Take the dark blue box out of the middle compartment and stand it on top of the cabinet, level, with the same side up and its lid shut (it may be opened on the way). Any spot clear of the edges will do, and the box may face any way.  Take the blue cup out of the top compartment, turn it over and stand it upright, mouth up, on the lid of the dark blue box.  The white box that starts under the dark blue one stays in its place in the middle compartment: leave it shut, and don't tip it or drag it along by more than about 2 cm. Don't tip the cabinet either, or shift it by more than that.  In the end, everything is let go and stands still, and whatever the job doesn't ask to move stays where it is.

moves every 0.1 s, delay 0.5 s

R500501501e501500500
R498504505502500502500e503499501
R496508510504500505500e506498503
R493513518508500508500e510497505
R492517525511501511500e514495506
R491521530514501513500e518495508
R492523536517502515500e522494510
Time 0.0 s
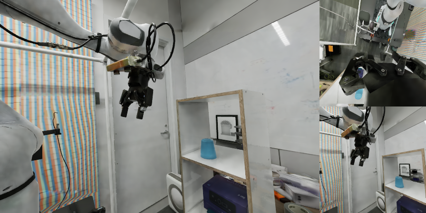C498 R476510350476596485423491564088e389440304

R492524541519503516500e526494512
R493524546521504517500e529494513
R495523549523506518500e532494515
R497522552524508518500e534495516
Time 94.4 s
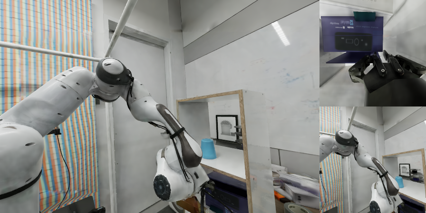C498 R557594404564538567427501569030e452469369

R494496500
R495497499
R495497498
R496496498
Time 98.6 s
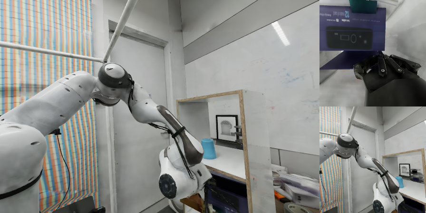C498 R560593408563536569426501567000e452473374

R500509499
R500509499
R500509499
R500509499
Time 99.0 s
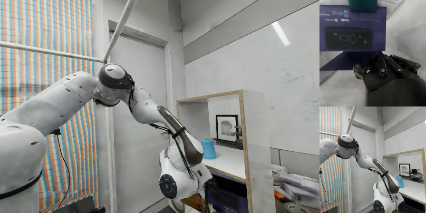C498 R561594408563535569426500567000e452474374

R500509499
R500510499
R500510499
R500509499
R500509499
R500509499
R499504499
R498499499
R498499499499501502540
R498499499498501502540
R498499498498500502536
R497500498498500502527
R498499498499500502517
R498499498499500502508
R498499499
R498498500
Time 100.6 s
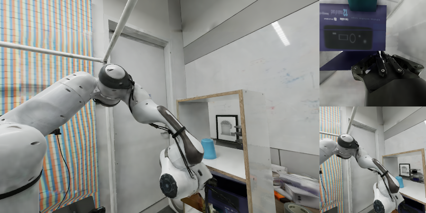C498 R561593409563535569426500567018e452474374

R499496500
R499496500
R500496500
R500497500
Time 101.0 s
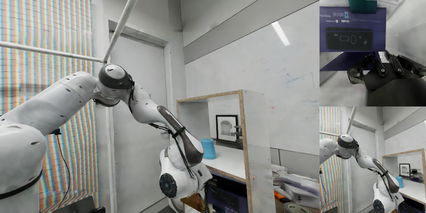C498 R561594408563536569426500568040e452474374

hold
R499503498
R498506498
R498507498
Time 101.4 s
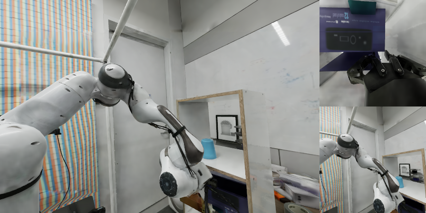C498 R560594408562537569426499567040e452473374

R498510497
R498512497
R498512498
R499511498
R499509499
R499508500
R500507500
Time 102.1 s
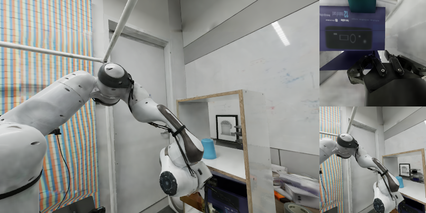C498 R560594408562538569426499567040e451473374

R500507500
R500506500
R501504500
R503501500
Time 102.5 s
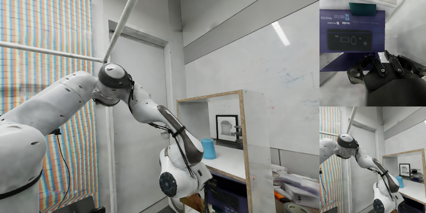C498 R560595408562538568426500567040e452474374

R503501499
R502501499
R502501499
hold
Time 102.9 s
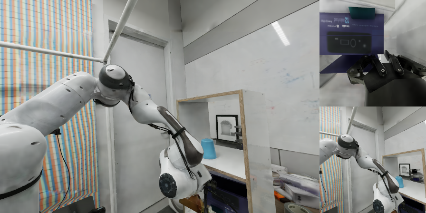C498 R559596408562539569426499567040e452474374

hold
hold
R501500500499500499460
R500500500499500499460
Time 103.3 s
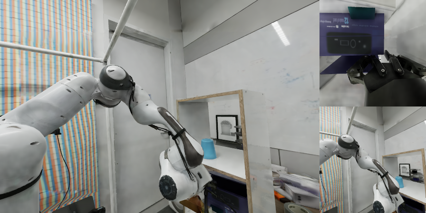C498 R560596408562537569426499567040e452475374

R500500500499500499464
R498501501499500500474
R498501502499500500484
R498501501499500500493
R498501500499500501495
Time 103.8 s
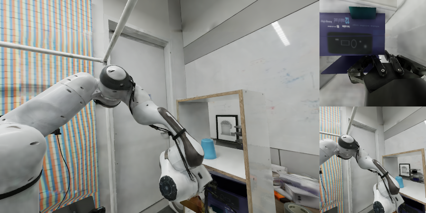C498 R560596407563537569426499568026e452475374

R498501500499500501495
R498501500500500501495
hold
hold
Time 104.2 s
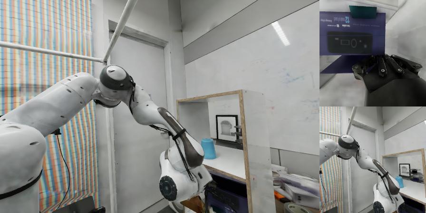C498 R560596408563537569426500568006e452475374

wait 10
R497495497
R495489494
R485486485
R474482476
R465481469
R459479466
R460478470501498498495e482471486
R459477471502498497495e481472487
R459475473503497496495
R460474475504497496495
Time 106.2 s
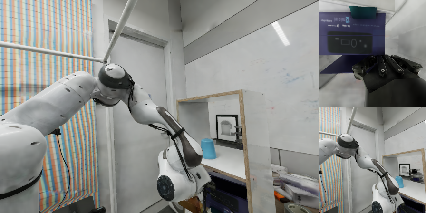C498 R556596403563539567427499568006e451472373

R460473474504497496495
R461471473504498496495e483473482
R460470473505498495495e482474483
R470471481505498495495
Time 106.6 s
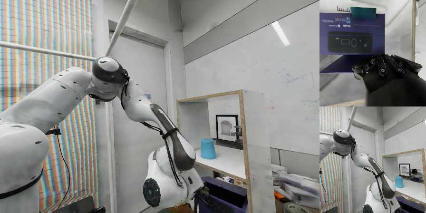C498 R545596394562542566427500568006e447467371

R469473483505498495495
R468473481505498495495
R465472478505499495495e484480486
R473472482505499495495e484484492
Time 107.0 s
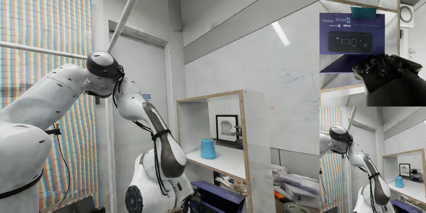C498 R534595384561542567426500568006e444463369

R472468483505499495495
R470465484505498495495
R472464485505499495495e478476481
R474450485506500495495e465463465
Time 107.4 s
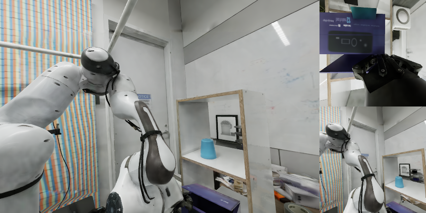C498 R524594377561542567426500567006e441460368

R475438487506499495495
R480424494507499495495
R484417498507500497495e396479491
R487412501508501499495e378499507
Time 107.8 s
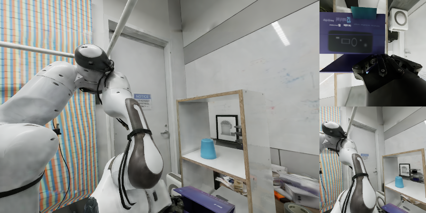C498 R516591371560543567425500567006e436457368

R491428504507500500495e397507515
R495418506505499498495e391498480
R497410505503498497495
R498430504503498497495e416494447
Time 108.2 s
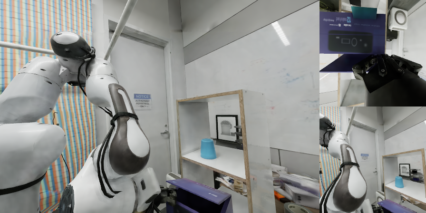C498 R510575364562541568425504566006e419449362

R497426502504499498495e417501438
R496421501505499499495
R496415502504499499495
R498408502503500498495
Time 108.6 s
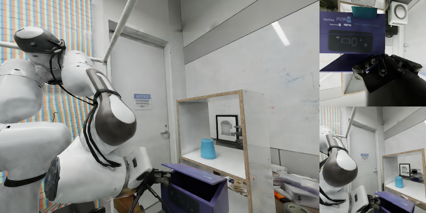C498 R508558364562540568426501567006e396446356

R499427502503500497495e441548529
R499426503502500497495e452552539
R497425502
R498418501
